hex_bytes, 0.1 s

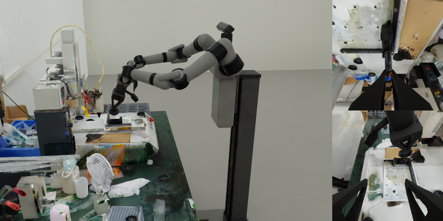R -227 588 1959, 7 57 -82, -100 2 -7, 71. L -288 641 1814, -38 92 -3, 10 1 -99, 11. Camera 933, 0 34 94, 100 0 0

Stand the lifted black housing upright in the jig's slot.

80080080080080080031D80B80081980C80D7FCFFF
